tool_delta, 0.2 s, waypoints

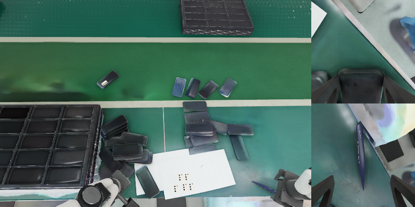R 463 699 -4, 0 100 0, -48 0 -87, 70. L -135 742 1, 0 100 1, -66 1 -75, 53. Camera 754, 2 89 45, 100 -2 0

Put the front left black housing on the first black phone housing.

R500500500500500500499 L506503497500500500489
